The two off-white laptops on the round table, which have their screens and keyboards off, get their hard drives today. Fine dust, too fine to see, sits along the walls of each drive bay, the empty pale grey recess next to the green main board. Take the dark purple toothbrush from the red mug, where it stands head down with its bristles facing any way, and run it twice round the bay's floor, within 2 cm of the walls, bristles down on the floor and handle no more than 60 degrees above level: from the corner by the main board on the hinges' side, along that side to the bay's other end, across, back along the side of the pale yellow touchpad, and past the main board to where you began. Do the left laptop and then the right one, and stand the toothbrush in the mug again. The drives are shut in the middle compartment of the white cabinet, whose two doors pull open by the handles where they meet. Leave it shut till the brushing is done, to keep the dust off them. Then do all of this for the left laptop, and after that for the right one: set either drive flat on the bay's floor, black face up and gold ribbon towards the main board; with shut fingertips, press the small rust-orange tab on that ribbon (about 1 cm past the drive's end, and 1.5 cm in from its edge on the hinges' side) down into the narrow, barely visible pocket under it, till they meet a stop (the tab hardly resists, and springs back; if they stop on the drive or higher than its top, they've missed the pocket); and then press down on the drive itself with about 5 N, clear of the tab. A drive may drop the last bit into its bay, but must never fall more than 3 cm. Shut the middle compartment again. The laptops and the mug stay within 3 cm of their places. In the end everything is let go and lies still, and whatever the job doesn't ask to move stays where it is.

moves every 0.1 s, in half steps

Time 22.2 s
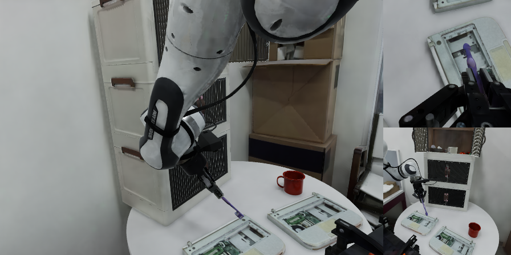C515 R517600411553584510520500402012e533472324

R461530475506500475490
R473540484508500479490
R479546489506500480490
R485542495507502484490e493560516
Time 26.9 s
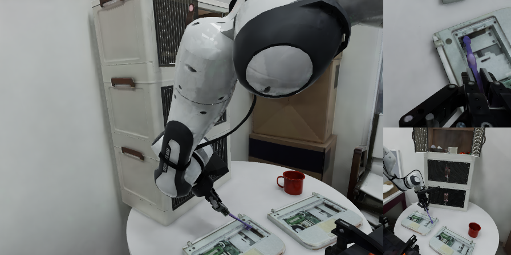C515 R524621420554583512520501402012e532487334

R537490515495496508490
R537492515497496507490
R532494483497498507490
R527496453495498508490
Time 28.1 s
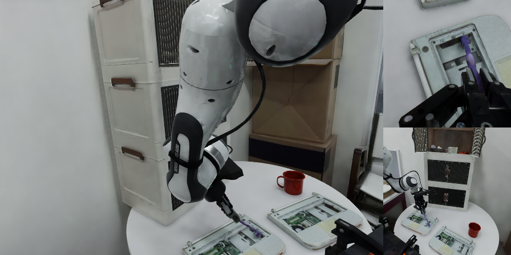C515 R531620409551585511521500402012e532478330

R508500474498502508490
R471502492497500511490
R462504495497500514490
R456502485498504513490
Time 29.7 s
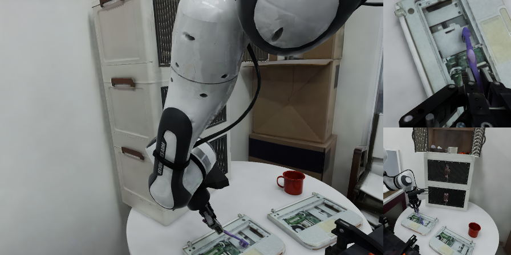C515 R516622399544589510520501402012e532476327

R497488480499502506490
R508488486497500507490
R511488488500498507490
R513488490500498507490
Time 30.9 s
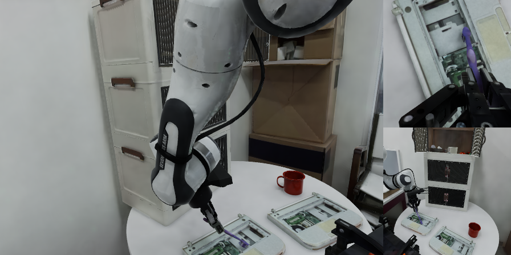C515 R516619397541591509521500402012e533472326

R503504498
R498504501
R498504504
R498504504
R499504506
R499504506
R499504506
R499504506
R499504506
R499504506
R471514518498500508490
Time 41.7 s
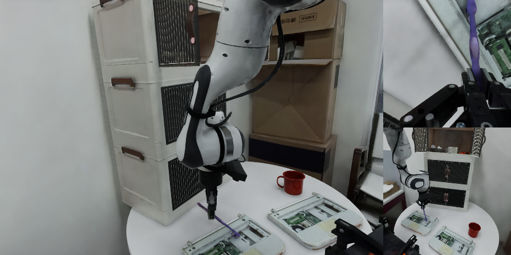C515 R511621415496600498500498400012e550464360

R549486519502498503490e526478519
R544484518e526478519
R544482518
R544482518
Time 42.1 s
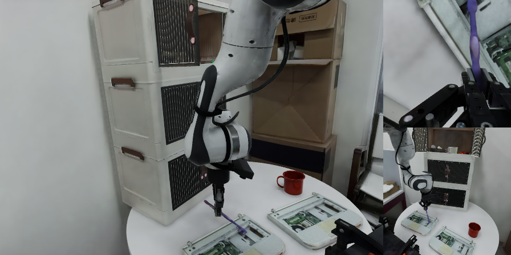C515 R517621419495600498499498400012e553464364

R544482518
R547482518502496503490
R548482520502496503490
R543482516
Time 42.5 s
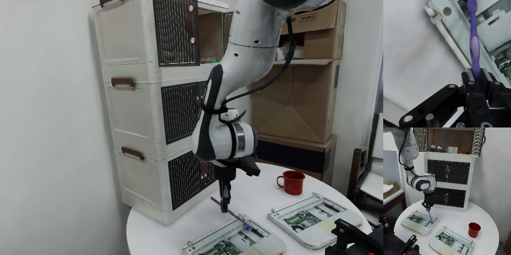C515 R522621424494600498499498400012e556464367

R536482513
R528482480500496504490
R522482451
R531486441
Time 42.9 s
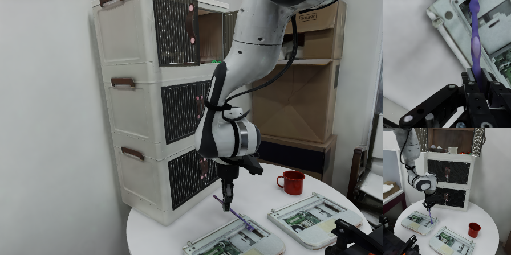C515 R524621423492600497499497400012e558463369

R538488436
R542486443
R543484452
R546480453
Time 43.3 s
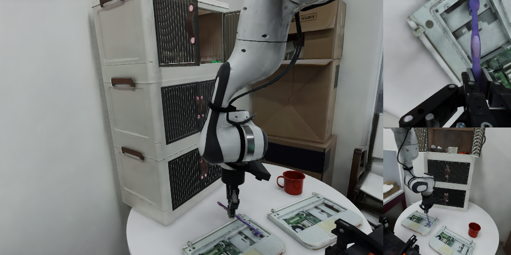C515 R527622416493600497499497400012e559460368

R547478450
R537478458
R531482467
R502492485500500504490
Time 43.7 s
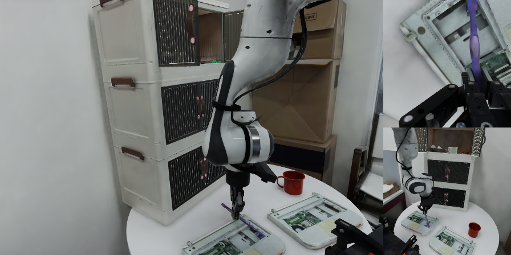C515 R530621412491600498500498400012e561459369

R471502499501500509490
R462504507502500511490
R461504498504500510490
R470504486503500508490
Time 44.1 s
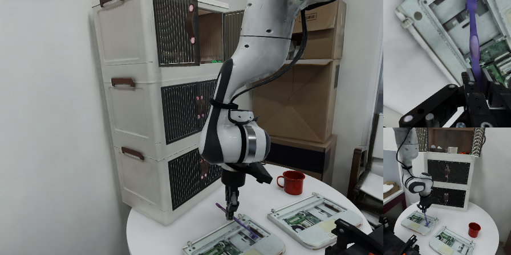C515 R524620412487599497499497400012e562459370

R474506476
R470506471504502502490
R470506471
R469504472506504501490
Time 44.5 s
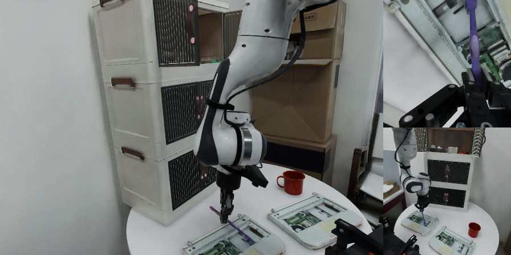C515 R519620408485599497499496400012e561459369

R469504472506504501490e483506487
R470504474504504502490e485506491
R481506481
R487506487
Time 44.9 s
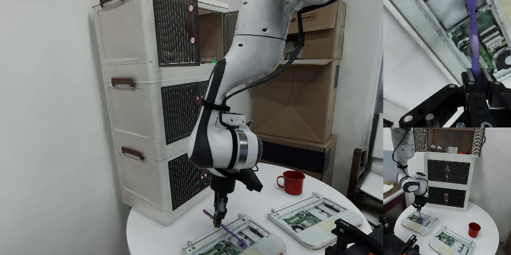C515 R513620404483598496498496400012e560460368

R491506489506502501490
R489506490506502501490
R491506489
R505502490505500504490
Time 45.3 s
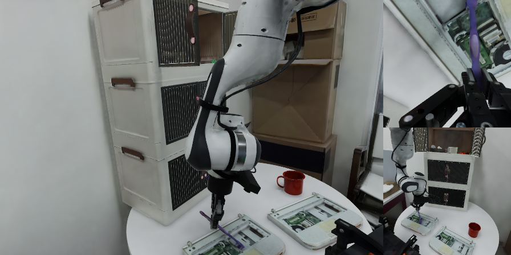C515 R511620402481598497499497400012e560460369

R518496491504498510490
R522496494504498510490
R525498494501498506490
R523500495
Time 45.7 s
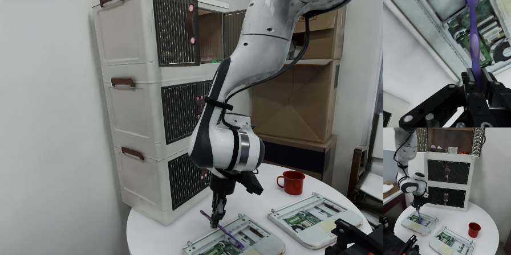C515 R511619403476597497498497400012e564460373

R519502493
R514502489505496497490
R513502487505496497490
R513502490
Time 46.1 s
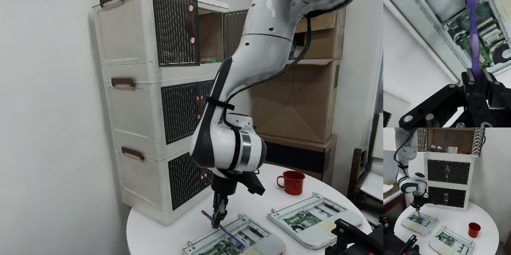C515 R512619402476597498499497400012e565460373

R510502494
R506500499
hold
R500498504
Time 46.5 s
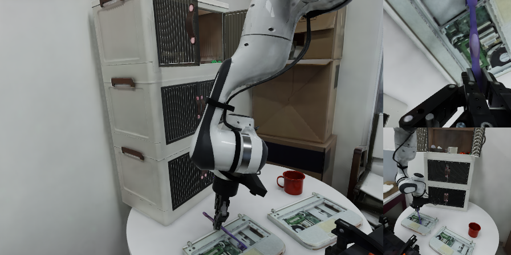C515 R513620401477597499500499400012e565460373

R500498504
R503498505
R500498504
R500498504
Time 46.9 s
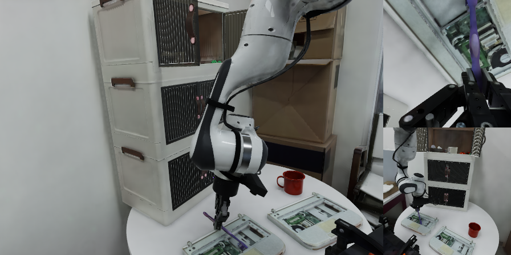C515 R514620401478597499499499400012e564460373

hold
R498496501
R498496501
R476504518500498507490
R453510534502496515490
R453510541500496514490
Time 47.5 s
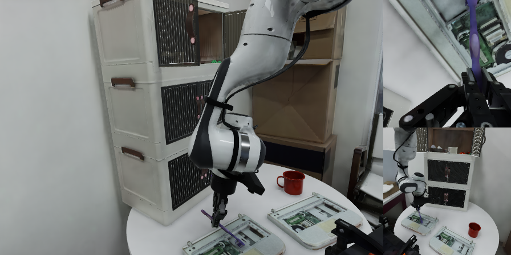C515 R511619404476597500500500400012e565460373

R461516540496496512490
R469520538495498508490
R471520532494500506490
R471520532493500504490
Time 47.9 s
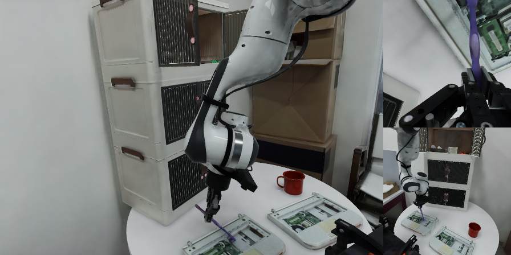C515 R506618409472596500500500400012e565462375

R472518531495500503490
R480518522496498505490
R487516513499496506490
R514516510
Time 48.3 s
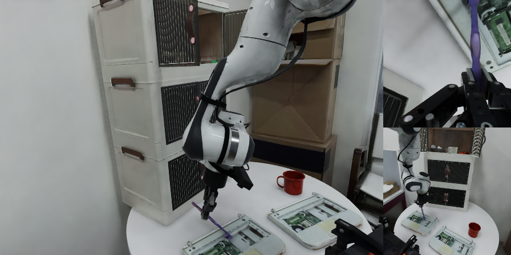C515 R504618412471596499500499400012e566463375

R539518514
R552516519
R558514521
R550510516
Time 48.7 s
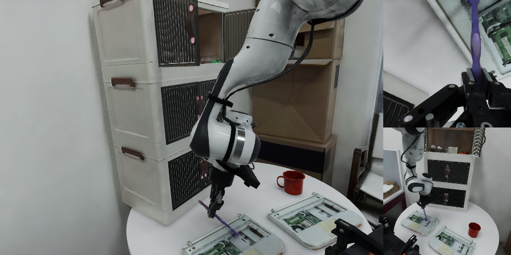C515 R511619416470595499500499400012e570463378

R540506511496498505490
R536502508496496505490
R533500508496496505490
R535500511496496505490
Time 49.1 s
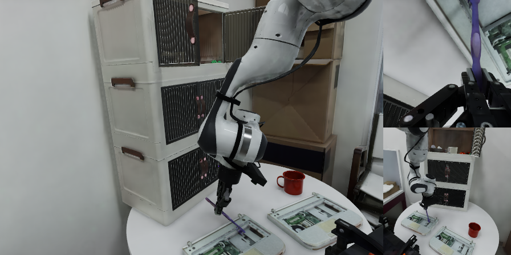C515 R516619419469595499500499400012e574463381

R536498513495496503490
R540498515495496503490
R544496518495496503490
R539496514496496505490
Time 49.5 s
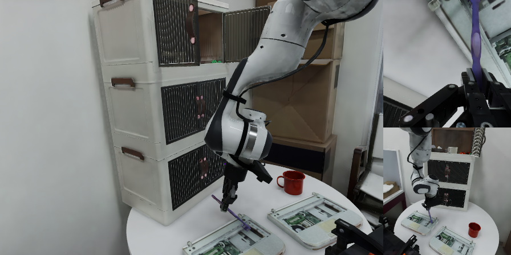C515 R522619423469595500499500400012e578463383

R532496511496496505490e550498521
R518496480496498505490
R514498454
R522500441
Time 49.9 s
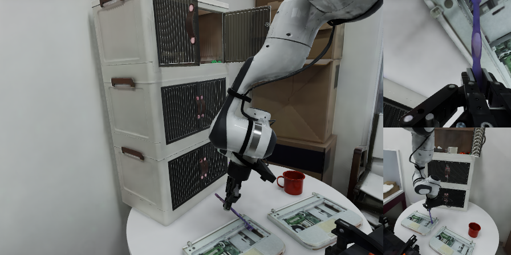C515 R524619422468595499499499400012e582463385

R530500439
R536498445
R537496454
R537496454
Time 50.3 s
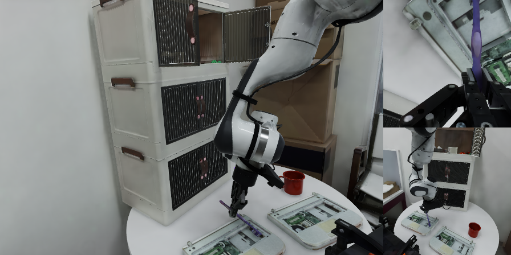C515 R528620415468595499499498400012e585463386

R536496452
R529500459499498506490
R520502468499498506490e552512519
R488510489499498510490
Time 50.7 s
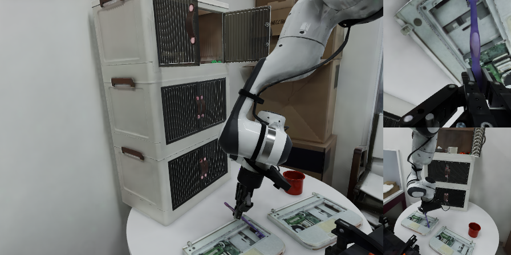C515 R530620412467595499500499400012e589463387

R458516505501500513490
R450518510501502513490
R443514500501504513490
R447510486500504514490
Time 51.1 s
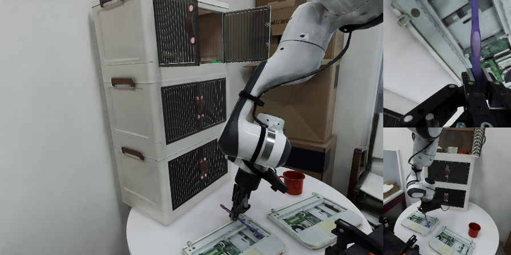C515 R526621411465594499501499400012e591465388

R444506478498506513490
R445504475497508511490
R446502477497510511490
R446502477498510508490
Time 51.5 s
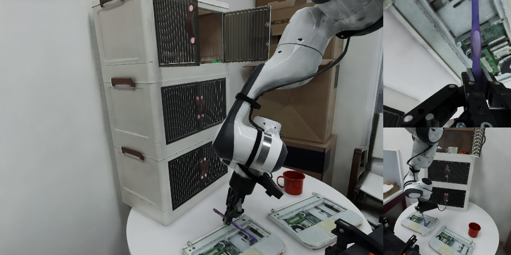C515 R521621407462592499500499400012e590468389

R446502477498508508490
R446502477500506507490
R446502477501506509490
R446502477501504509490
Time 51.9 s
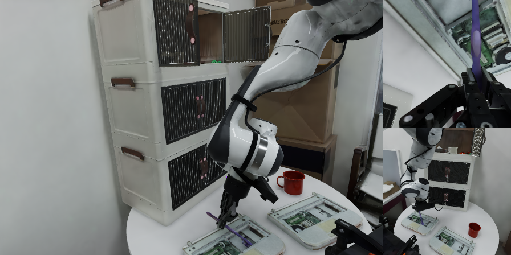C515 R515621403460592499500498400012e588470389

R459500483499502510490
R470500490500500512490
R467502518500500512490
R458504542500500512490
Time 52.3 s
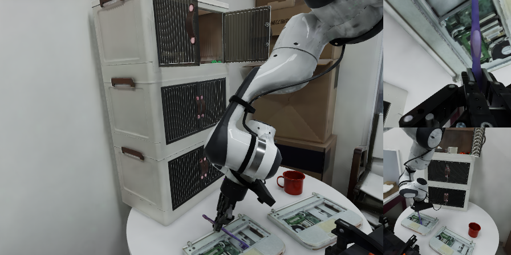C515 R512621401459591499500499400012e588471389

R451502558500502512490
R446502561497502511490
R449502558496502509490
R453504553497502507490
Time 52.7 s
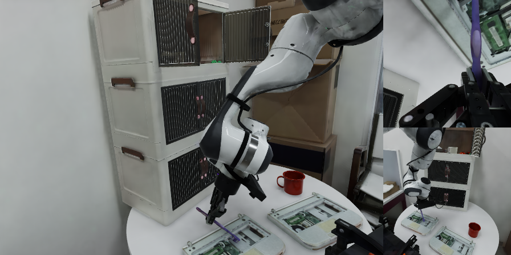C515 R507620409455589499500499400012e587472390

R462504538498500508490
R470504521498498508490
R486508504500498507490
R494508494500498507490
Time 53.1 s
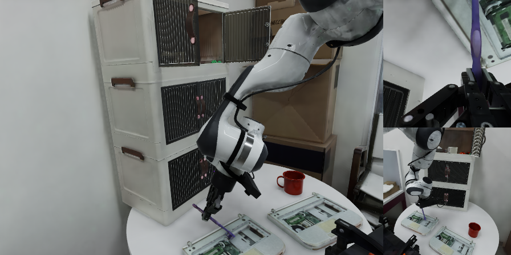C515 R505620412454589499500499400012e587472389

R503472493
R510432496499500506490
R511432498
R510440501
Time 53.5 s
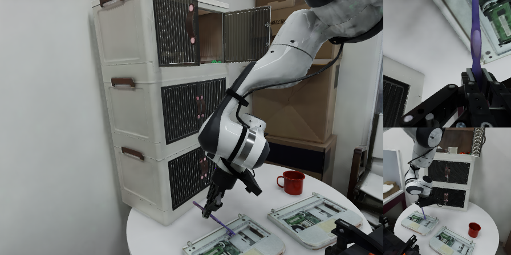C515 R505616412453588499500499400012e588470389

R508458497
R505474492
R503482489
R502484492
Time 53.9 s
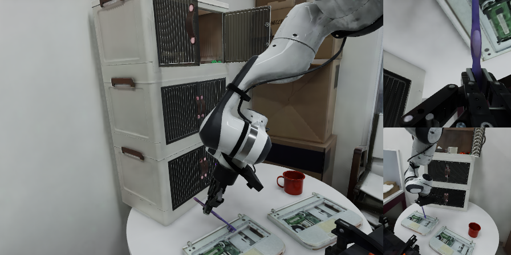C515 R506613412453588500501500400012e589467389

R500486496
R499488498
R498492501
R497496499
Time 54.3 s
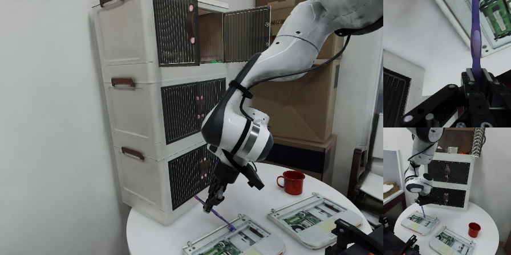C515 R506611412452588498500498400012e591466389

hold
hold
hold
hold
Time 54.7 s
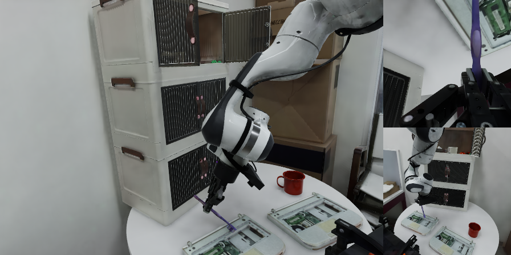C515 R506611411452588498500498400012e591465389

hold
R540478501503500489490
R581454502505502481490
R617428507505502471490
R638408511505502466490
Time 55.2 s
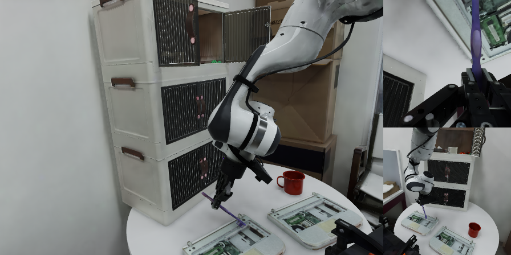C515 R515608412458591499500499400012e591458385

R638392521507502465490
R633380528507504470490
R623380539508506474490
R617384548505506478490
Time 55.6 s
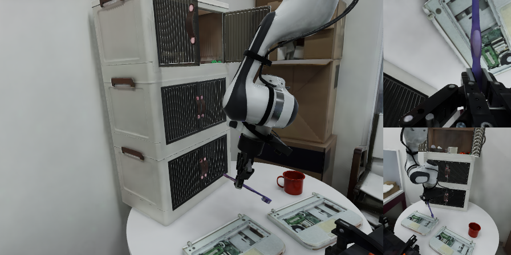C515 R535593418472596502499502400012e590439371

R600404551505506485490
R587424552504506491490
R574442551503504493490
R551466537
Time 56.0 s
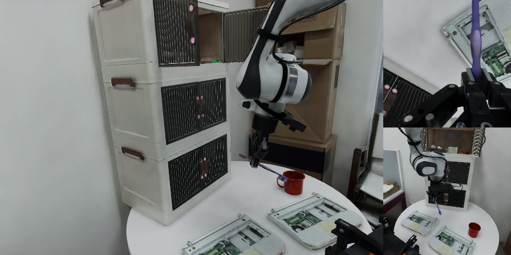C515 R549581426477597504495503400012e593429362

R549480540500502500490
R551490548500504504490
R563494560500504507490
R551494556503500508490
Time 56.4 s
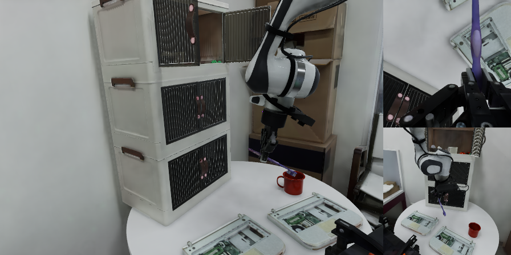C515 R558579431477597505491503400012e596428362

R551508556502500511490
R547522553501500516490
R549536557500502519490e561538556
R536536551502502518490
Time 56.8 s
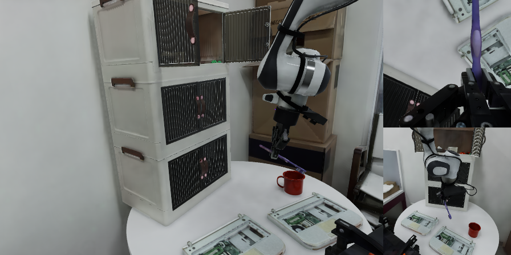C515 R568580436474596505489502401012e603429365

R537552548500502519490
R536562543499502522490
R541572543500502523490
R528560541501502521490
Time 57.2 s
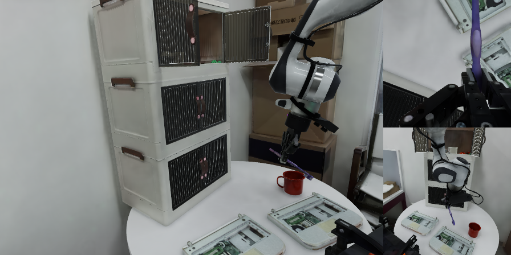C515 R577587439468594504487499401012e612434371

R531566539501502521490
R530572538502502522490
R534580536503504524490
R523566533503502520490
